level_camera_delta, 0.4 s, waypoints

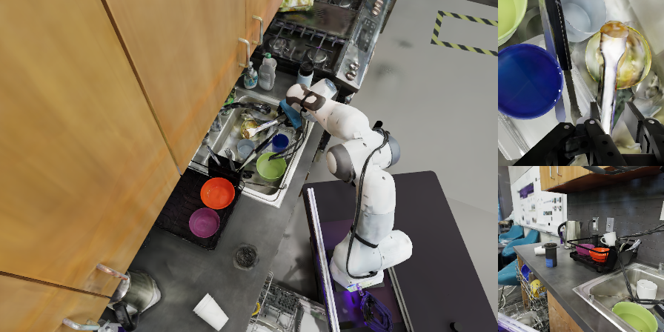R 139 1275 897, -55 83 7, -52 -40 75, 31. Camera 1445, 0 89 46, 100 0 0

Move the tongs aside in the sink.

R455558527491494520501
